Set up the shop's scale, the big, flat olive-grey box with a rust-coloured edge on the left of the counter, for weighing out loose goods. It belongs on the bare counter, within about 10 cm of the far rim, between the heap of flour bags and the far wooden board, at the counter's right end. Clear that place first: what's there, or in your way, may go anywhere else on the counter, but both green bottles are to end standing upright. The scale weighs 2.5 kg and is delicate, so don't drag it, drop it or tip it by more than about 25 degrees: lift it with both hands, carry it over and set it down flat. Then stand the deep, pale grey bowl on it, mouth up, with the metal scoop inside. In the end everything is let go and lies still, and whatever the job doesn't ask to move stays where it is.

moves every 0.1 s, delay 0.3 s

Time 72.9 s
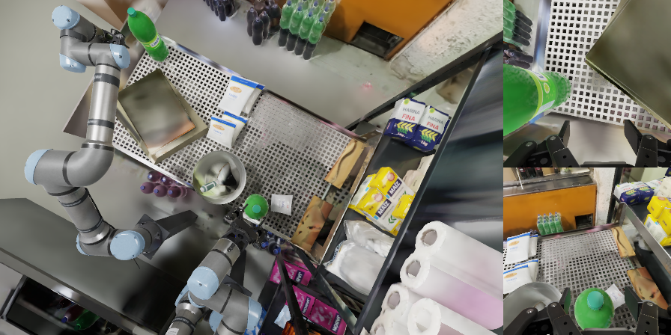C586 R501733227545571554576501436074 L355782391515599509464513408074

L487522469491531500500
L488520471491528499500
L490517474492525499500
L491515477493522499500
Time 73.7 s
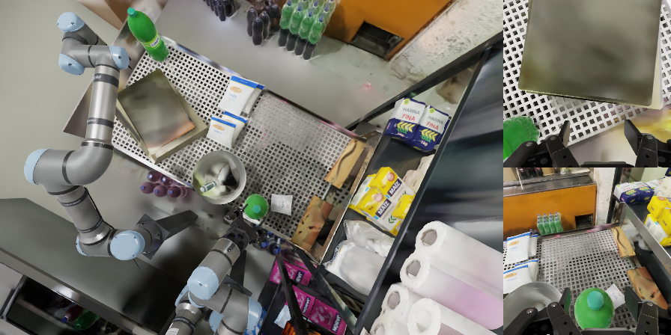C586 R501733227545571554576501436074 L350792377512599488423501436074

L497504495499504500500
L498502497
L499501498
hold
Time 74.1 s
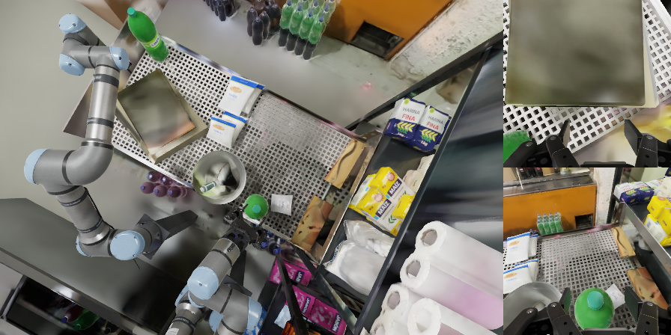C586 R501733227545571554576501436074 L348794373511598483416500445074

hold
hold
hold
hold
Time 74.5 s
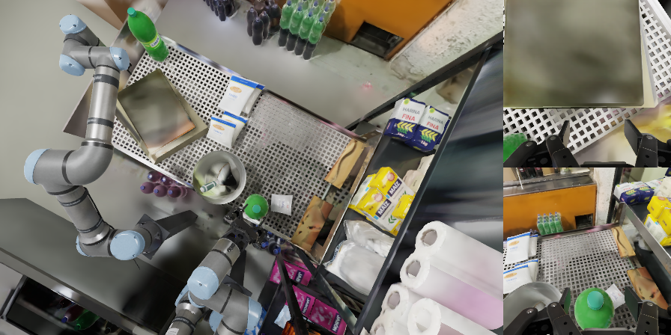C586 R501733227545571554576501436074 L348795373511598483415500447074

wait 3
R498501504499498500500
R492502516496494500500
R483505535492488500500
R469510558487480500500
R453518580482472500500
R435529599478464500500
R444526581482471500500
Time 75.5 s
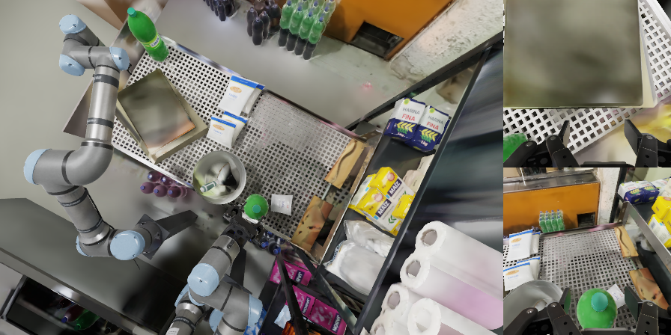C586 R499734231543572554579499439074 L348794373511598483415500447074

R429537590479466500500
R412550595478462500500
R426543576482469500500
R407557582480465500500
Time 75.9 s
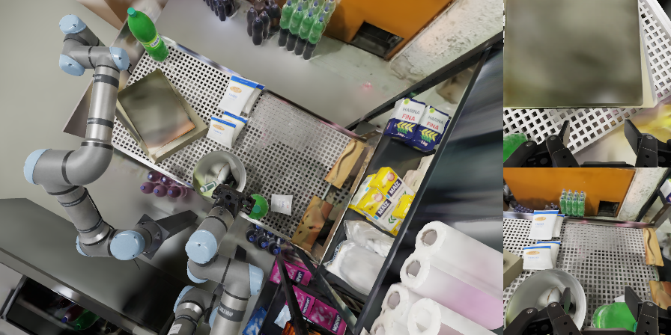C586 R487739251530581551592491461074 L348794373511598483415500447074

R428544558485474500500
R408559563483469500500
R390574563481464499500
R408562550484471499500
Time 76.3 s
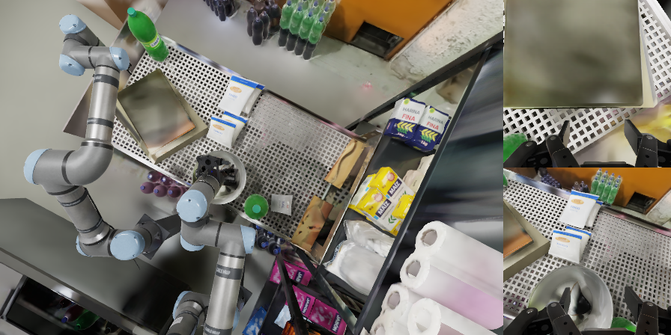C586 R468750271516589543599487490074 L348794373511598483415500447074

R395574547483468499500
R391579539483468499500
R414563528487475500500
R413565522487475500500
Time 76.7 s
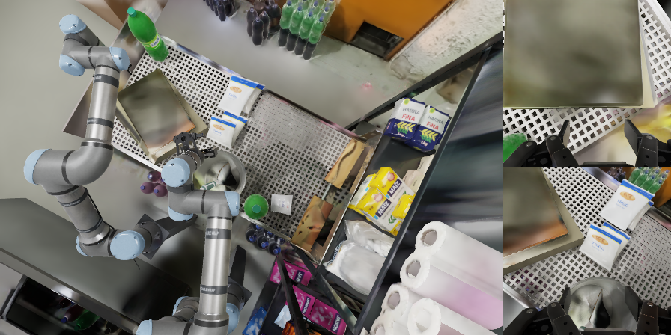C586 R445765286507594533597487518074 L348794373511598483415500447074

R423559515489478500500
R437549510491482500500
R455535506494487500500
R473522503496492500500
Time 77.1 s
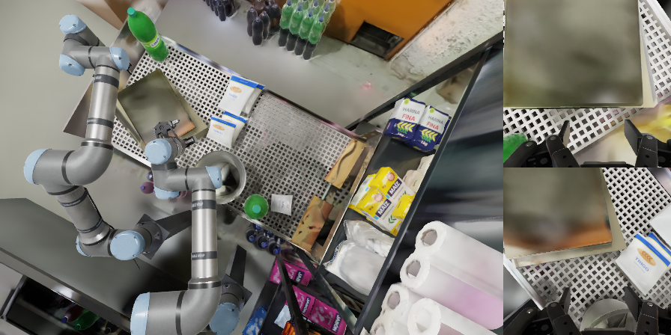C586 R423781294501598522590490542074 L348794373511598483415500447074

R485512502498496500500
R493506501
R496503500
R498501500
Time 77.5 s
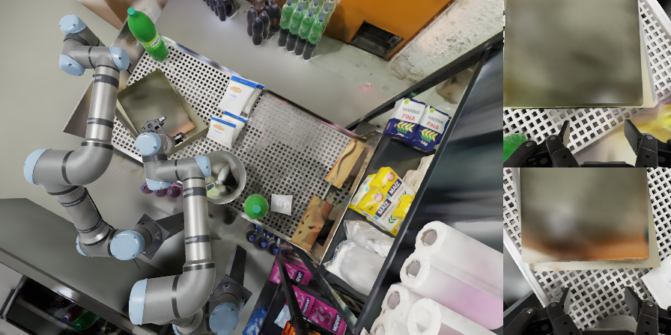C586 R411790296498599516585493552074 L348794373511598483415500447074

hold
hold
hold
hold
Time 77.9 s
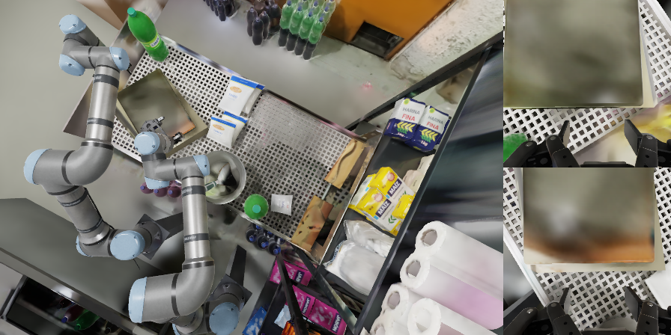C586 R409792296498599515584493554074 L348794373511598483415500447074

R500506500500500500460 L502505502499499500460
R500512500500500500460 L504509505500499500460
R499518500500500500460 L506513507500499500460
R499522500 L508515508
R498524500500500500460 L509516509500500500460
